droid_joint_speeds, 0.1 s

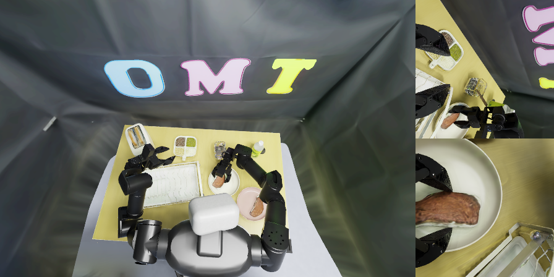R joints -59 -18 79 -52 11 -36 82, 380 -52 9, -39 17 -91, 39 92 0, 71. L joints -7 28 13 -139 -19 74 -83, 449 243 286, 56 -60 -58, -73 -68 0, 55. Camera 46 9 1357, 43 3 -90, 6 -100 0

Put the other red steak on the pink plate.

[-0.02, -0.13, -0.04, -0.34, -0.06, 0.23, 0.13, 0.67, 0.00, 0.00, 0.00, 0.00, 0.00, 0.00, 0.00, 0.40]
